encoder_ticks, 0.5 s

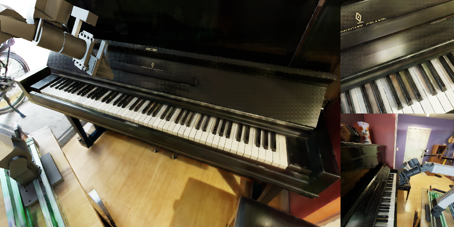R joints 0 73 73 -40 -1 -1, 344 5 259, 76 2 -64, 3 -100 0, 74. Camera 168 -516 548, 47 54 -70, 73 -69 -4
2053,2874,2875,1591,2038,2041,74

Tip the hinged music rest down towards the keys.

2061,2966,2893,1670,2008,2018,0
